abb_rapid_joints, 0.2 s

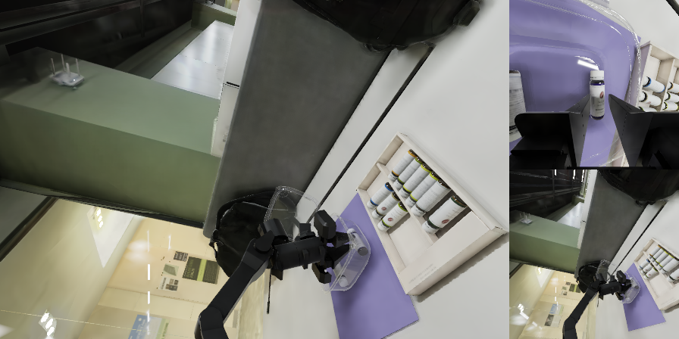R joints 11 155 127 -49 19 -8, 559 51 36, 29 -27 -92, 24 -91 35, 27. Camera 195 -382 390, 78 61 -13, 5 -28 -96
MoveAbsJ [11.0,154.9,127.5,-48.6,18.9,-8.2], vmax, fine, tool0;
g_MoveTo 26.9;

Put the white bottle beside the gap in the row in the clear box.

MoveAbsJ [11.6,152.4,129.1,-52.7,19.0,-7.6], vmax, fine, tool0;
g_MoveTo 28.6;
